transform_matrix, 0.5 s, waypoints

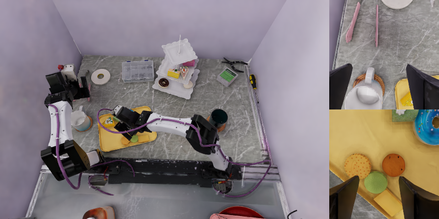R 178 171 63, 23 51 -83, 86 -50 -6, 63. L 326 423 193, 76 13 -64, 17 -99 0, 82. Camera -161 -13 972, 46 1 -89, 4 -100 1
right matrix: 0.451 0.861 0.235 0.178 0.699 -0.504 0.507 0.171 0.555 -0.064 -0.829 0.063; gripper: 0.063
left matrix: 0.629 0.172 0.758 0.326 0.108 -0.985 0.134 0.423 0.770 -0.002 -0.638 0.193; gripper: 0.082

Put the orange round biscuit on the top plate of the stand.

right matrix: 0.447 0.841 0.304 0.143 0.691 -0.541 0.479 0.200 0.568 -0.004 -0.823 0.047
left matrix: 0.629 0.171 0.759 0.326 0.108 -0.985 0.132 0.423 0.770 -0.001 -0.638 0.193
